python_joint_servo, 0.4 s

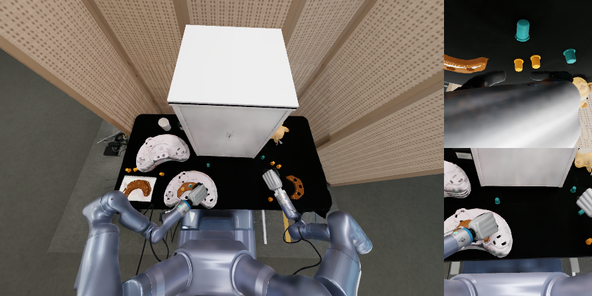R joints 30 -87 -13 -80 -72 77 -75, 379 -354 89, 41 -50 -77, 78 63 0, 35, tips 5 99 113, -7 129 139, -14 88 86, -30 82 72, -47 87 67. L joints -54 -98 17 -110 49 70 88, 281 111 57, 22 30 -93, 59 -80 -11, 38, tips -14 104 117, -5 135 140, 8 84 88, 24 83 75, 41 91 65. Camera 222 -24 901, 37 -1 -93, 0 -100 2
right.servo_j([0.521, -1.519, -0.223, -1.391, -1.251, 1.338, -1.315])
right.gripper.move(0.035)
right.move_thumb(0.005, 0.099, 0.113)
right.move_index(-0.007, 0.129, 0.139)
right.move_middle(-0.014, 0.088, 0.086)
right.move_ring(-0.030, 0.082, 0.072)
right.move_little(-0.047, 0.087, 0.067)
left.servo_j([-0.936, -1.703, 0.293, -1.918, 0.852, 1.230, 1.533])
left.gripper.move(0.038)
left.move_thumb(-0.014, 0.104, 0.117)
left.move_index(-0.005, 0.135, 0.140)
left.move_middle(0.008, 0.084, 0.088)
left.move_ring(0.024, 0.083, 0.075)
left.move_little(0.041, 0.091, 0.065)

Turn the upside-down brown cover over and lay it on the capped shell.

right.gripper.move(0.034)
left.servo_j([-0.936, -1.680, 0.291, -1.953, 0.852, 1.234, 1.535])
left.gripper.move(0.048)
left.move_thumb(-0.014, 0.103, 0.119)
